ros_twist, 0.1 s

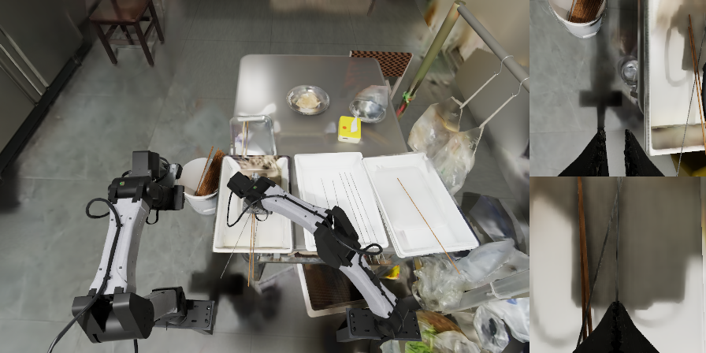R 360 81 39, 36 -3 -93, -6 -100 1, 2. L 281 315 215, 40 -14 -90, -2 -99 15, 18. Camera -105 41 951, 55 3 -84, 5 -100 0

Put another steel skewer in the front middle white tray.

right_twist: {linear: {x: -0.001, y: -0.002, z: 0.079}, angular: {x: 0.00, y: -0.08, z: 0.01}}
right_gripper: {position: 0.000}
left_twist: {linear: {x: 0.000, y: 0.000, z: 0.000}, angular: {x: 0.00, y: 0.00, z: 0.00}}
left_gripper: {position: 0.017}
